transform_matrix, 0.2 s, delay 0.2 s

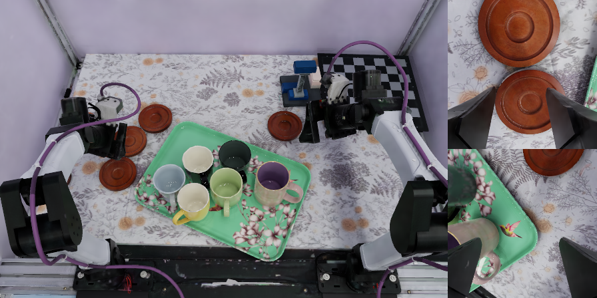R 337 -212 156, 43 50 -75, 41 -85 -33, 89. L 338 347 80, 55 -17 -82, -30 -95 -1, 55. Camera -176 4 948, 51 3 -86, 1 -100 -2
right matrix: 0.804 0.408 0.433 0.337 0.161 -0.850 0.502 -0.212 0.573 -0.333 -0.749 0.156; gripper: 0.089
left matrix: 0.779 -0.302 0.550 0.338 -0.252 -0.953 -0.167 0.347 0.575 -0.009 -0.818 0.080; gripper: 0.055

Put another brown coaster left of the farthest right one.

right matrix: 0.803 0.408 0.434 0.338 0.161 -0.850 0.502 -0.212 0.573 -0.333 -0.748 0.156
left matrix: 0.773 -0.343 0.533 0.314 -0.278 -0.939 -0.201 0.371 0.570 0.007 -0.822 0.072; gripper: 0.056
